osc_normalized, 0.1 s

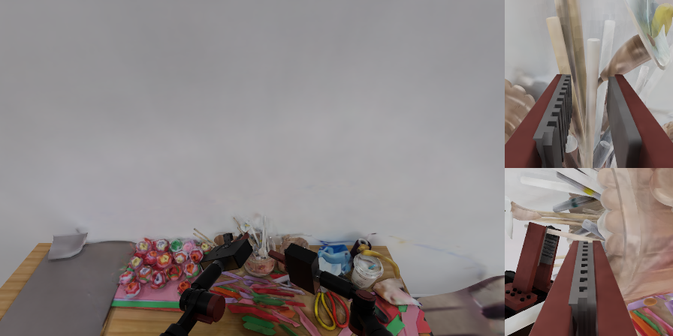R 566 -62 108, 60 76 -25, -16 -19 -97, 0. L 620 37 130, 85 -42 -32, -18 -81 56, 17. Base. Camera 103 -1 829, 79 0 -61, -1 -100 -1

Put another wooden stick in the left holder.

[0.000, 0.000, 0.000, 0.000, 0.000, 0.000, 1.00, 0.000, 0.000, 0.000, 0.000, 0.000, 0.000, 0.46, 0.000, 0.000, 0.000]
